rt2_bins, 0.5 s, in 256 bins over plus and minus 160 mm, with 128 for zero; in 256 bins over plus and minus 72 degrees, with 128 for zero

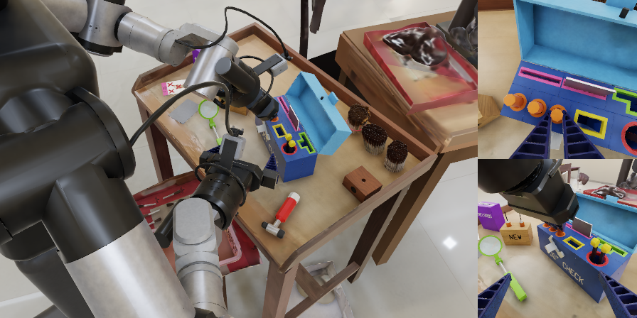R 366 -87 129, 83 50 -23, 52 -86 0, 103. L 501 -17 106, 63 -5 -78, -6 -100 1, 15. Camera -23 -537 853, 39 48 -79, 78 -63 0

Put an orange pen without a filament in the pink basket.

0 128 128 128 128 128 128 0 123 129 137 128 128 128 203
